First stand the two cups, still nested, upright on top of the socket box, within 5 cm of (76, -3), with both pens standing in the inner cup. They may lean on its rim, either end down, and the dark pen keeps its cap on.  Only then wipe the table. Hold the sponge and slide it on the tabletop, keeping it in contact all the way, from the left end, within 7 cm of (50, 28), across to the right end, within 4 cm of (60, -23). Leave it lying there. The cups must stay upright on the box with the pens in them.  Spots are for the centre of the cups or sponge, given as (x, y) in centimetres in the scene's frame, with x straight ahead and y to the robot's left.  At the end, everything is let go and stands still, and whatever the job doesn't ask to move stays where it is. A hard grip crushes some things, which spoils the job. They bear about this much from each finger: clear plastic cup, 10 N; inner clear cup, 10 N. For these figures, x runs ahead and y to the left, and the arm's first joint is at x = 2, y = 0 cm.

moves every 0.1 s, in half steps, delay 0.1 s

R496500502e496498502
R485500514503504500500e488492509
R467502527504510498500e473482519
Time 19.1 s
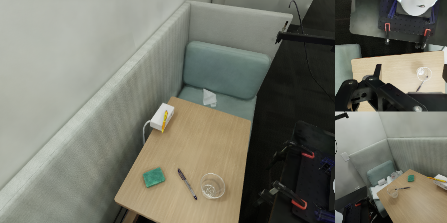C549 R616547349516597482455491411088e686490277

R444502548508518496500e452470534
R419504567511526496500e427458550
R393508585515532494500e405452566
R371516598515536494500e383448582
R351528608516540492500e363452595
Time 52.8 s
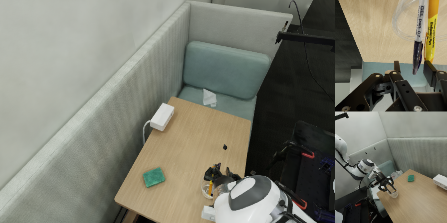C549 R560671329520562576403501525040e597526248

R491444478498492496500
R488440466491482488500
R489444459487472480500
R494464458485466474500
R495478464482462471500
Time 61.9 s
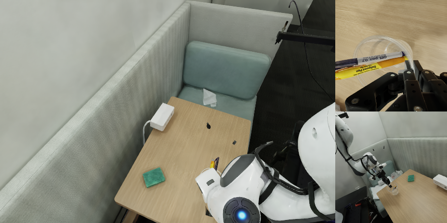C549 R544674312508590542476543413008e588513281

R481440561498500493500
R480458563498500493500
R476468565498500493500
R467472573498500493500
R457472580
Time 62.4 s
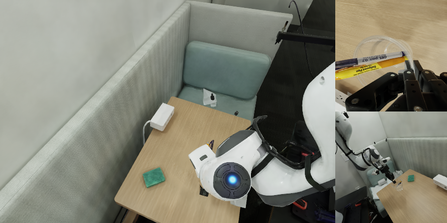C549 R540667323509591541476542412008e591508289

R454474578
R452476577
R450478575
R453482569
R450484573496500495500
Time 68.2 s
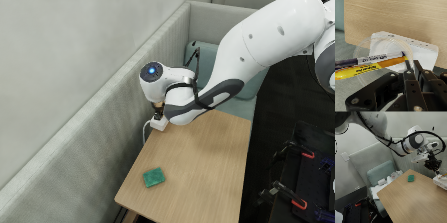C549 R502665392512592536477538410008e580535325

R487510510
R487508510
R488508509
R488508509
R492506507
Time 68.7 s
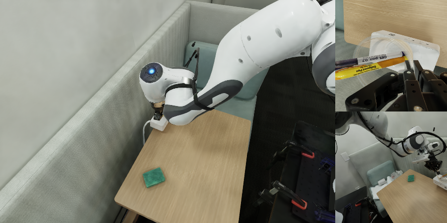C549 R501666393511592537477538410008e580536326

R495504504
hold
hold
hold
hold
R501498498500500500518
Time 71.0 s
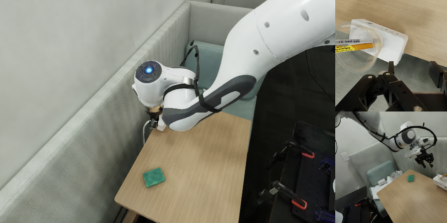C549 R495659372505595530491530405068e582527321

R511518426484478498524
R510518427483476500516
R510522424481474498507
R507530415478472499500
R506524432484478498500
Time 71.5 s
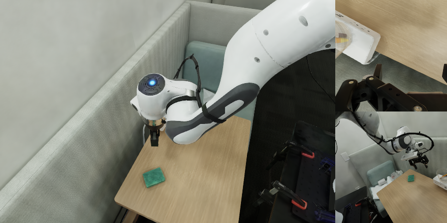C549 R495665358502598521505521402088e582527321

R505530431483478500500
R503538427483476500500
R500546417480472500500
R501538436486478499500
R499540434486478499500
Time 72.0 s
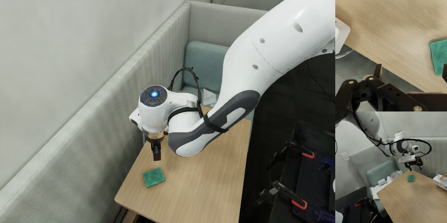C549 R495673345501599513518513402088e581530321

R497540435484478501500
R496542432483478500500
R496538439484480501500
R494526458489486502500
R490520467490486500500
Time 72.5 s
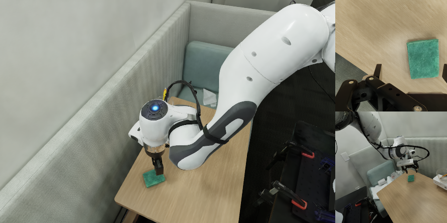C549 R495679336501600507528506404088e580534322

R489516472492488501500
R489516472492488501500
R491514473492490501500
R489514474492490501500
R490512477492490501500
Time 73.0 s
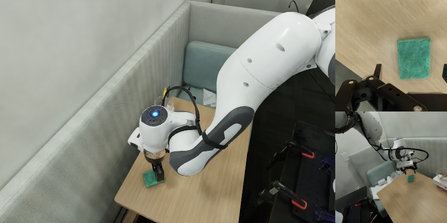C549 R495683331501600504532503405088e579536323

R488510479492492501500
R488510479493492502500
R490508480494492501500
R491504486494494501500
R491502488494494501500
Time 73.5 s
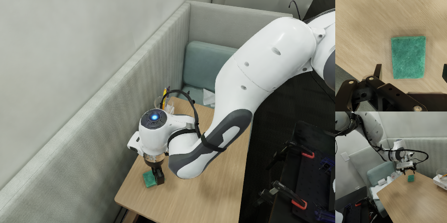C549 R495685329501600502535501406088e578538323

R493500492
R492498494
R492498494
R493498492
R495498494
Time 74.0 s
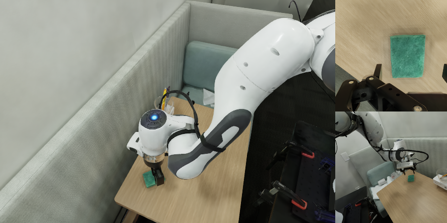C549 R494685328500600500537500407088e578538324

hold
hold
hold
hold
hold
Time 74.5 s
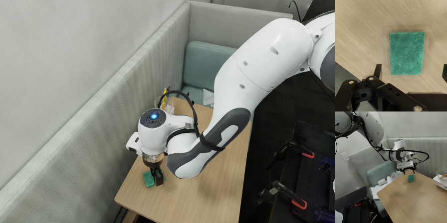C549 R493685327500600499537499407088e578539324

hold
hold
hold
R502520501501498498500
R500536503503494500500
R499546504502492501500
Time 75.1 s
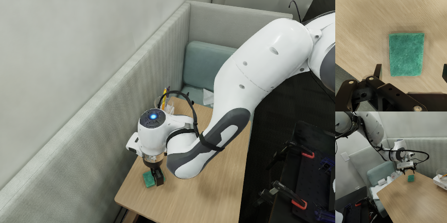C549 R494687327501600499538499408088e578541324

R498544506502492501500
R495540506503494502500
R491534508
R490528510505498504500
R490526510505498504500
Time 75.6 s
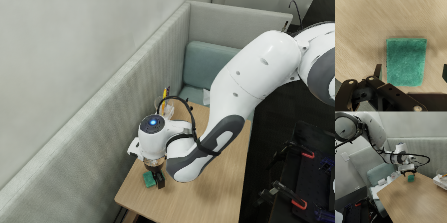C549 R495693327502600498540497408088e577545325

R490524510505498504500
R491524508505496504500
R491524508505496504500
R491518508506496505500
R491512508506498505500
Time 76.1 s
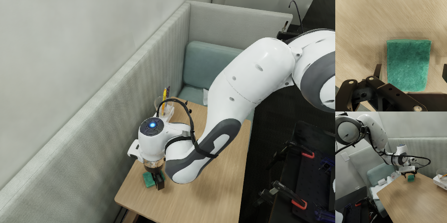C549 R495696327502600497540497408088e576548325

R491506508506498505500
R491504508506496505500
R491504508506496505500
R494504508506496505500
R495504506505498504500
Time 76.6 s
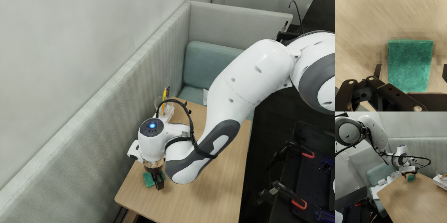C549 R494697328501600499541498409088e576549325

R498504503
hold
hold
hold
hold
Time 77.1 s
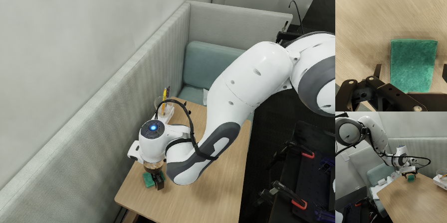C549 R494697328500600500542500409088e576550324

hold
R500498500500500500460
R500498500500500500460
R500498500500500500460
R500498500500500500460
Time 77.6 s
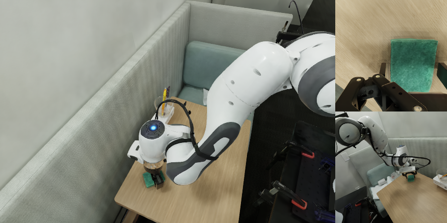C549 R494697328500600500541500409066e576550324

R500498500500500500460
R500498500500500500460
R500498500500500500460
R500500500500500500460
R502470494500504500460
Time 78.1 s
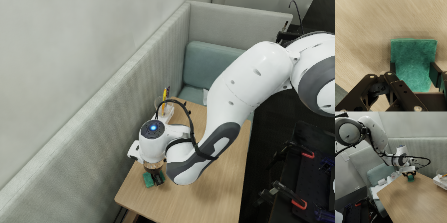C549 R494697328500600500541500409051e576548324

R504442488500510500490
R513434472500520500490
R525434457498528499490
R535450451500530497490
R538466453498528496490
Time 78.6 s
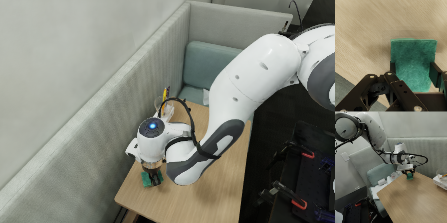C549 R493690323499600501529501404051e576543321

R542478451498534496490
R543484447497540498490
R545488441498546499490
R545490437498550499490
R547494435500550497490
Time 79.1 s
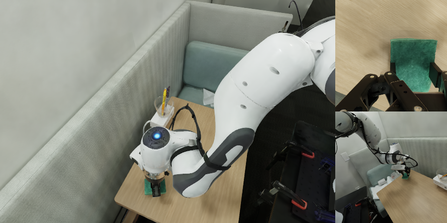C549 R497690313499600500503500400051e576539315

R544498438500548497490
R537496458500536497490
R531506473498526499490
R526512485498520499490
R524516491497516498490
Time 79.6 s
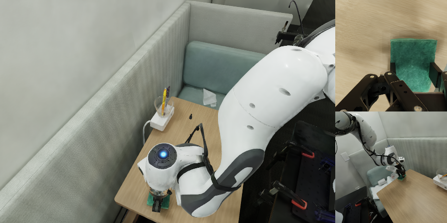C549 R501692305499600501484501401051e575538308

R520514493497512498490
R515518494497508498490
R512520494
R509524494
R508526496
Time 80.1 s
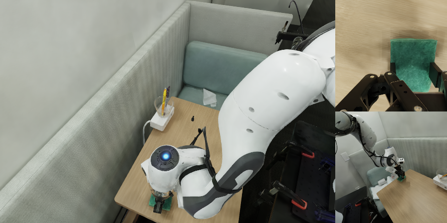C549 R503694305500600501481501402051e574539308

R505528496
R501526496
R499520494
R498516496
R498510496
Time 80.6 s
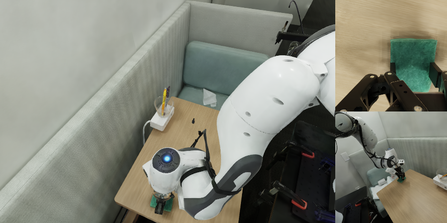C549 R503697305500600500481500402051e574541308

R498508496
R498508496
R500508497
R501508496
R501506498
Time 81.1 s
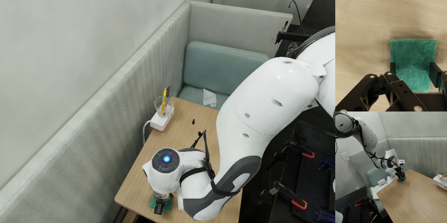C549 R503698305500600500479500402051e573542308

R501504498
hold
hold
hold
R504502528
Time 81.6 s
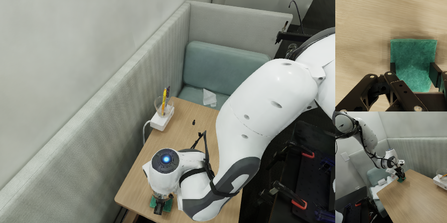C549 R503698305500600500479500402051e573542308

R507504558
R507504560
R510506583
R516506595
R517508593
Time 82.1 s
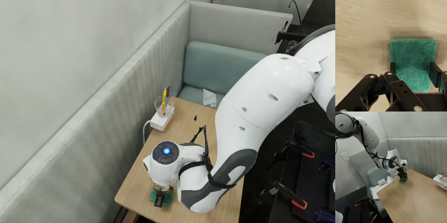C549 R503698314500600500480500402051e574542312

R522508597
R524508598
R524508588
R527508591
R530508593
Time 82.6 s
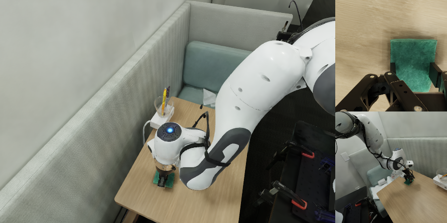C549 R506698332500600500479500402051e577542322

R529508587
R534508591
R536508592
R536508585
R539508587
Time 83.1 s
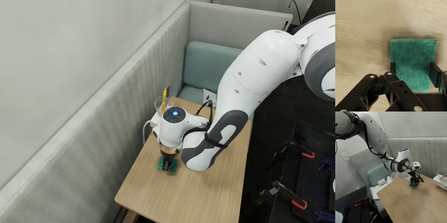C549 R510698348499600500479500402051e580543330

R544508591
R543508583
R548508586
R549508587
R547508581
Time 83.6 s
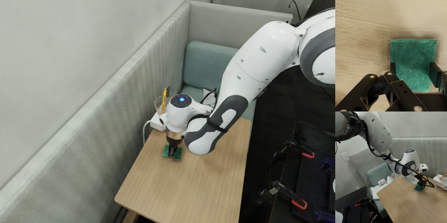C549 R516698363499600500479500402051e584543339

R551508581
R556508582
R555508577
R560508580
R563508583
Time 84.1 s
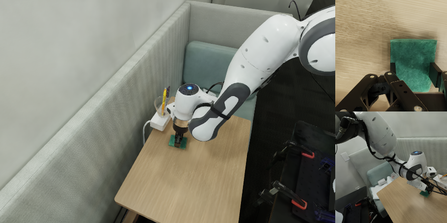C549 R523698376499600501479500402051e589543345

R560508576
R565508577
R568508576
R565508569
R571510571
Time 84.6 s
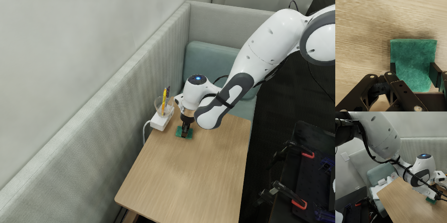C549 R532698390498600501479500402051e595543352

R573510573
R571510566
R577510568
R581510569
R577510564
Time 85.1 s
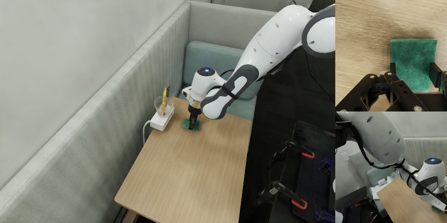C549 R544698404498600501479501402051e602544359

R582510564
R580510560
R576510555
R561510541
R555510534
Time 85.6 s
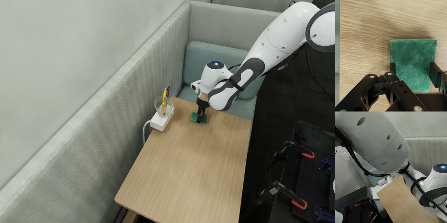C549 R554698414498600501478501402051e609544364

R548510526
R546508525
R546508522
R543508520
R540510517
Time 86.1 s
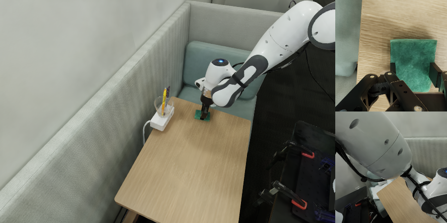C549 R558698418499600501479501402051e612544366

R538508516
R535508514
R532508511
R527508508
R524506505
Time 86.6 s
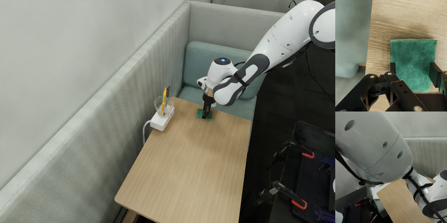C549 R560698420499600501479500402051e613545367

R522504504
R522502504
R517500500
R514500498
R508500496
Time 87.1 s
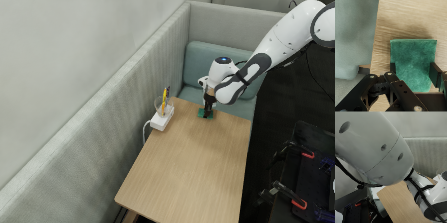C549 R562698421499600500480500402051e615545368

R508500496
R508500496
R508500496
R506500495
R505500496
R504500495
R501500496
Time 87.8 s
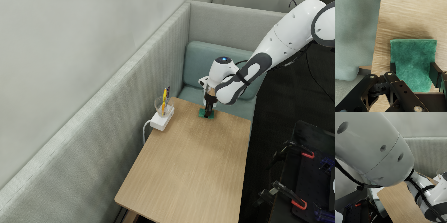C549 R563698421500600500480500402051e615545368

R501500496
R501500496
R501500496
R501500496
R501500496
R501500496
R501500496
R501500496
R501498496500500500537
R501498496500500500537
R501498496500500500537
R494494501502500501530
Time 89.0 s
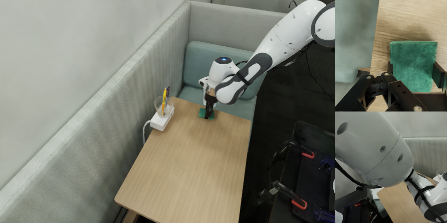C549 R565699419501600498479498402070e615544368

R490456507503500502522
R487420510505500504514
R495376504505500504505
R506342495
R519338484
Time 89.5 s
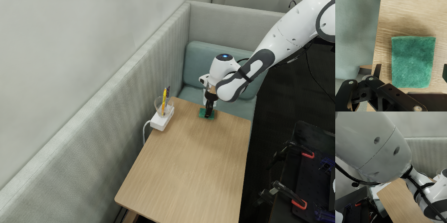C549 R563687421499600500479500402088e618536366

R528344476
R527390475
R521430476
R511464478
R505480484
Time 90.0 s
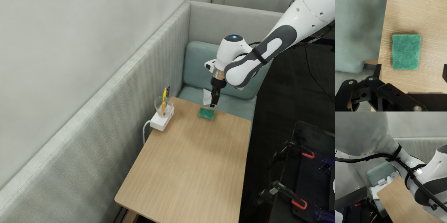C549 R566672420501600501479501402088e622523362

R500484490
R496482495
R496482499
R496484499
R498490499
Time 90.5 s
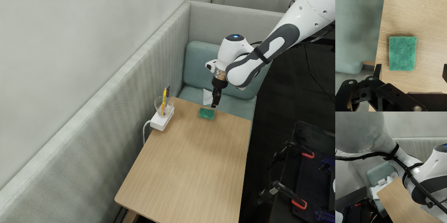C549 R566671418500600500479500402088e622521361

R498496499
hold
hold
R499504502
R498504503
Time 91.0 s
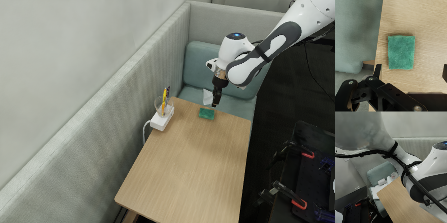C549 R567670418500600500479500402088e622520361

R498504503
R498504503
R498504503
R498504503
R498504503
R498504503
R498504503
R499504502
R499504502
R499504502
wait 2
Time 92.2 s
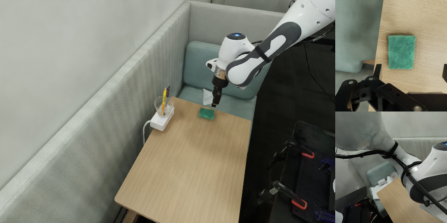C549 R566670418500600500479500402088e622520361

hold
hold
hold
hold
hold
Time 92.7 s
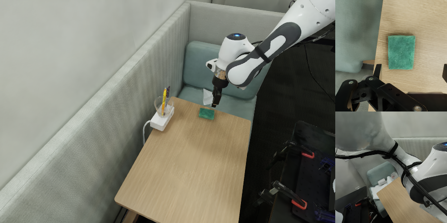C549 R566670418500600500479500402088e622521361

done
